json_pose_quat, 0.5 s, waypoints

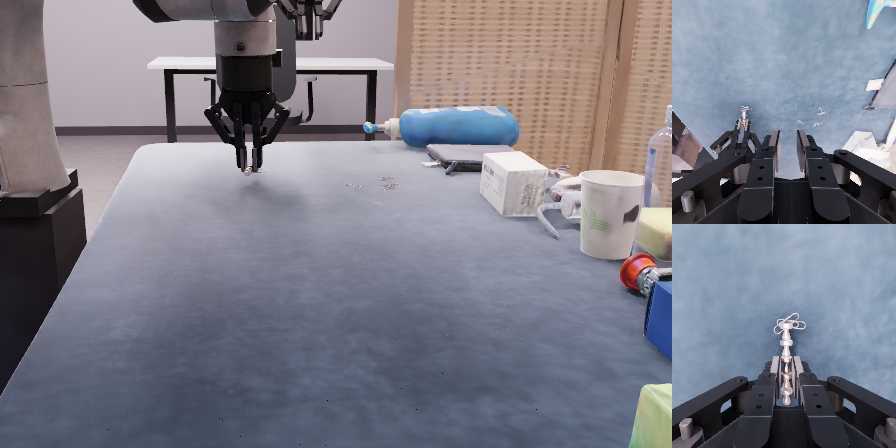R 316 344 39, 1 3 -100, 100 -8 1, 11. L 412 592 225, 5 -59 -80, 100 9 0, 17. Camera 388 -736 258, 5 96 -29, 100 -5 2
{"right": {"position": [0.316, 0.344, 0.039], "rotation": [0.008, -0.736, -0.676, -0.016], "gripper": 0.011}, "left": {"position": [0.412, 0.592, 0.225], "rotation": [0.231, 0.640, 0.701, -0.212], "gripper": 0.017}}

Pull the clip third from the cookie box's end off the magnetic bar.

{"right": {"position": [0.460, 0.342, 0.068], "rotation": [0.043, -0.687, -0.725, -0.041], "gripper": 0.000}, "left": {"rotation": [0.231, 0.641, 0.700, -0.212]}}
